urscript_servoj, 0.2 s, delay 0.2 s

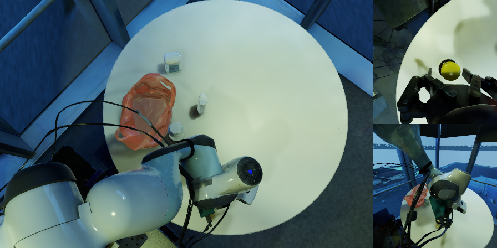R joints -18 20 -10 -130 6 135 1, 422 -220 77, -19 11 -98, 54 84 -1, 81. Camera 334 -189 1182, 18 15 -97, 65 -76 0
servoj([-0.3075, 0.3536, -0.1707, -2.2735, 0.0963, 2.3641, 0.0257])
rq_move(20)

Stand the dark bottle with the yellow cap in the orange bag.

servoj([-0.3041, 0.3604, -0.1648, -2.3010, 0.1053, 2.4005, 0.0232])
rq_move(21)
